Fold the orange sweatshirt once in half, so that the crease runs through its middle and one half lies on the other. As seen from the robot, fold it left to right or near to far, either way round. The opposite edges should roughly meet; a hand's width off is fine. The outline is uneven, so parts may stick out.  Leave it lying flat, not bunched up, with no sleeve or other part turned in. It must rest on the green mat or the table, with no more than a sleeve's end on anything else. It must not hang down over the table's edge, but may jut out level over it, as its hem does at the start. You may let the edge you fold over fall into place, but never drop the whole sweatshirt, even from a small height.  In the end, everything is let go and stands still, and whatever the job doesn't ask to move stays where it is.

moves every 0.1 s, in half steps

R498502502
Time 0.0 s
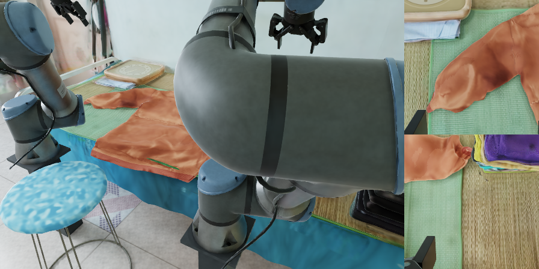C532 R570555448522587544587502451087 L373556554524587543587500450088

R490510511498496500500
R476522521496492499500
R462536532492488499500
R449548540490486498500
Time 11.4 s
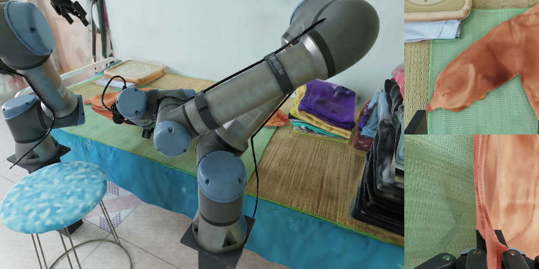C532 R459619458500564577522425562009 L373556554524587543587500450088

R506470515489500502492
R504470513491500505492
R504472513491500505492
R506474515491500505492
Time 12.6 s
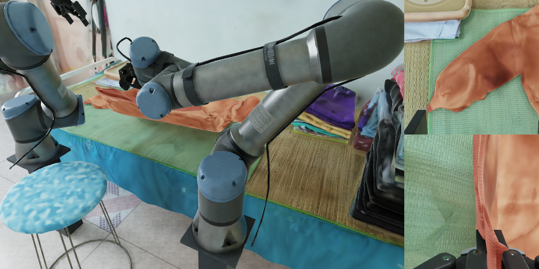C532 R462604466495577564527440575009 L373556554524587543587500450088

R507476521489500502492
R507478521489500504492
R507478521489500504492
R509476522491500505492
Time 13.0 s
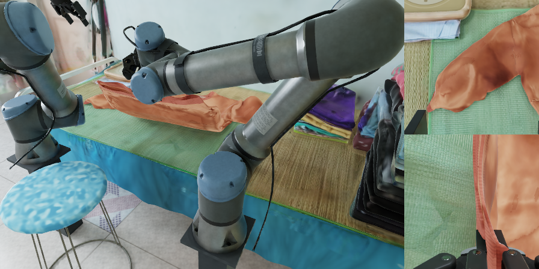C532 R464600470494581558528445579009 L373556554524587543587500450088

R507476521491500503492
R507476521491500503492
R507478521489500502492
R508480524489500504492
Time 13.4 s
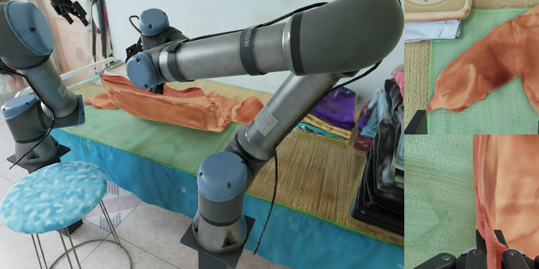C532 R465596474492584554529450582009 L373556554524587543587500450088

R508480524489500504492
R508480524491500505492
R508480524491500503492
R508482524491500503492
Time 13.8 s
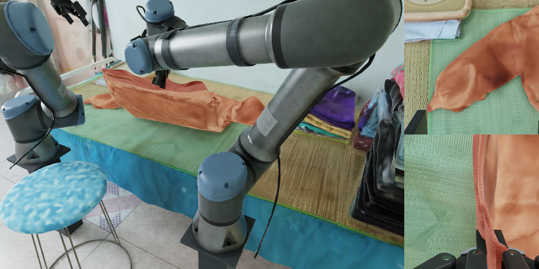C532 R467593478490587549531456584009 L373556554524587543587500450088

R508482526489500504492
R508480526489500504492
R508480526489498504492
R508482524491498503492
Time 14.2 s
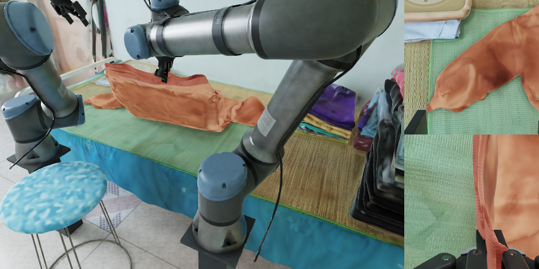C532 R468589483488590543531462587009 L373556554524587543587500450088

R510484526491500503492
R510484526489500504492
R510484528489500504492
R510486526489500504492
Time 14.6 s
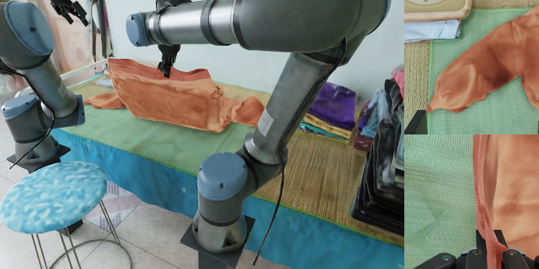C532 R470587488486592537532469589009 L373556554524587543587500450088

R508486528491500503492
R508484528491500503492
R508484528491500503492
R510486526489500504492
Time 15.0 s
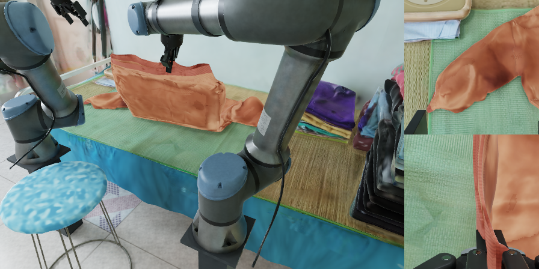C532 R472584493484593532533474591009 L373556554524587543587500450088

R510488528489500504492
R510490528489500504492
R509488530491500503492
R510488528491500505492
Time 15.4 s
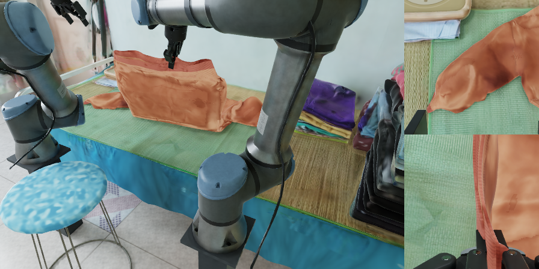C532 R474582498482595526533481592009 L373556554524587543587500450088

R510488528491500505492
R510490528489500504492
R509490530489500502492
R509490530489500502492
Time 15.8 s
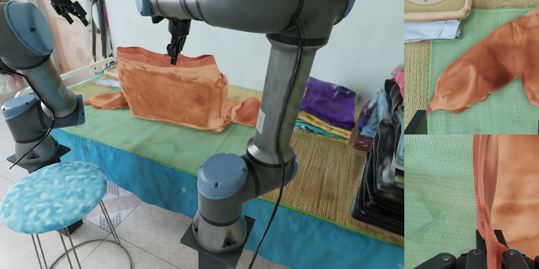C532 R475580503480596520534487593009 L373556554524587543587500450088

R509492530491500503492
R511494530491500505492
R511494530491500505492
R511494530489500504492
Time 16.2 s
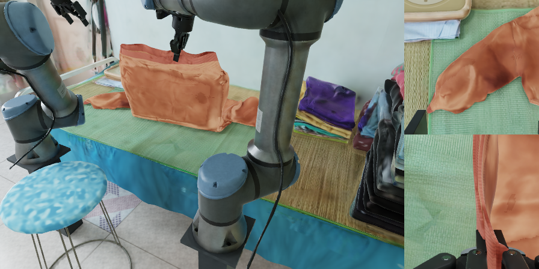C532 R478579508478596515534493594009 L373556554524587543587500450088

R509494530491500503492
R509494530491500503492
R509494530491500505492
R509496530489500504492
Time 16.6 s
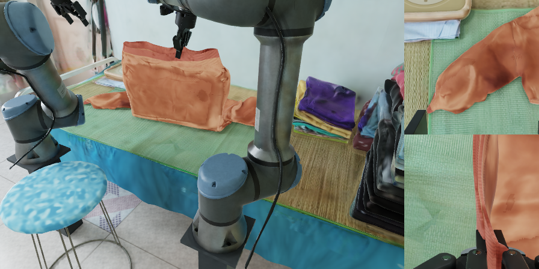C532 R479578514476597509534500594009 L373556554524587543587500450088

R509498530489500504492
R509500530491500503492
R511500532491500503492
R511502532491500503492
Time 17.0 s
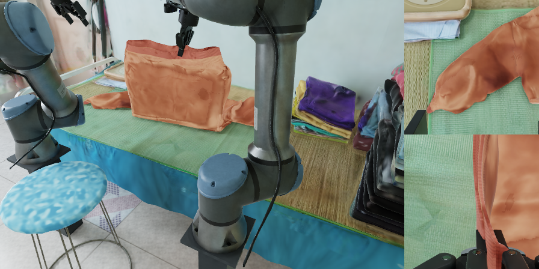C532 R481577519474597504534506594009 L373556554524587543587500450088

R511500532491500505492
R511502530491500505492
R511500530491500505492
R509502530489500502492
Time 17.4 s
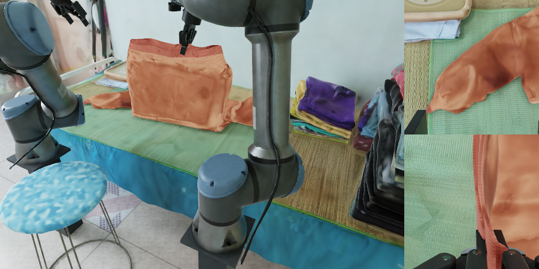C532 R483578525472596498534512593009 L373556554524587543587500450088

R509504530489500502492
R509506530489500504492
R511506530491500505492
R511506530491500505492
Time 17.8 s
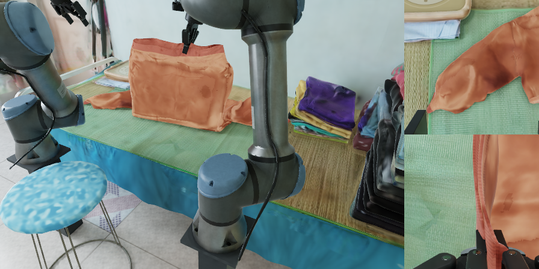C532 R485578530470595492533518592009 L373556554524587543587500450088

R509506530491500503492
R511506532489500504492
R509506530489500504492
R511508530491500503492
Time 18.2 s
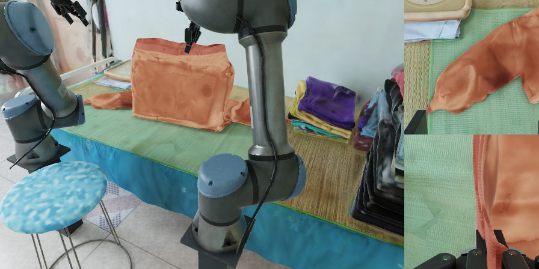C532 R487579535468594486533525591009 L373556554524587543587500450088

R510510528
R511512530496500501492
R511512530495500503492
R509512530493500503492
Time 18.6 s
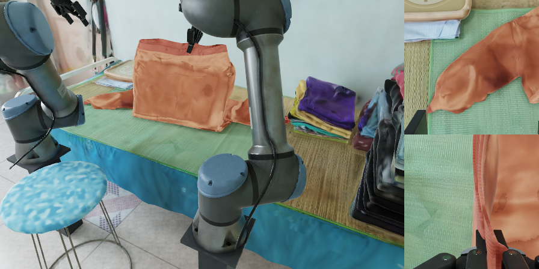C532 R489581541467593484533528590009 L373556554524587543587500450088

R509512530493500503492
R509512530
R511512530496500501492
R510514528
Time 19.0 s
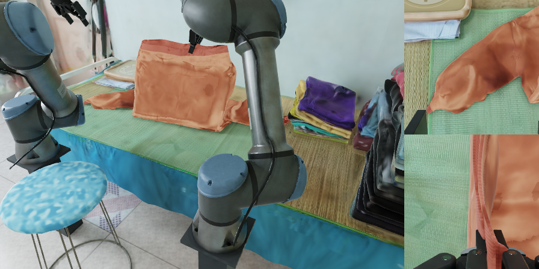C532 R491583546466592481532530590009 L373556554524587543587500450088

R510518528
R508522526498500502492
R508522526
R508520526
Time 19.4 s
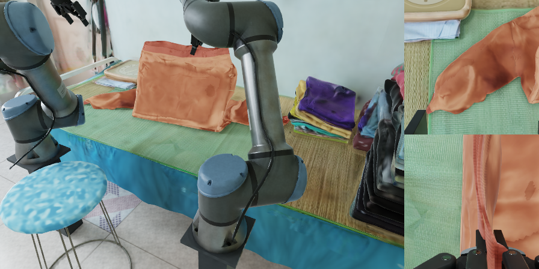C532 R492586550465592480532532589009 L373556554524587543587500450088

R510520526
R510520526
R510520526
R508522524
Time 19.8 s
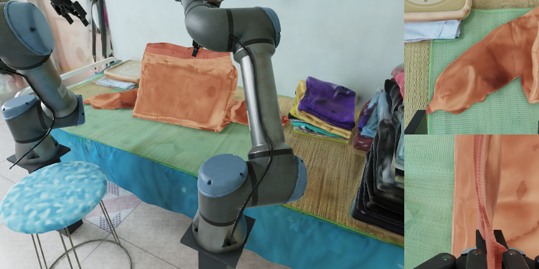C532 R494590555465592480532532589009 L373556554524587543587500450088

R508524524
R507526521
R508526524
R507526521
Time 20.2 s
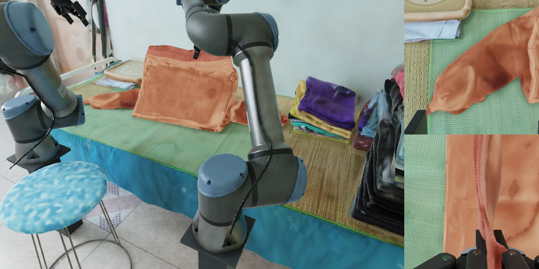C532 R495594559465592480532532589009 L373556554524587543587500450088

R509526522498500500492
R507526521
R509526522
R507528519
